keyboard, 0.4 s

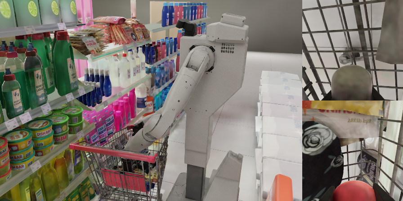R -144 1021 1672, -26 96 1, -92 -25 30, 33. L -151 1095 1436, 1 98 -21, 45 18 87, 30. Camera 301, 0 34 94, 100 0 0

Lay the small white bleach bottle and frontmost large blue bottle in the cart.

R> a3 f15 i2 e1 x33 L> a4 f11 s4 k1 q1 x30
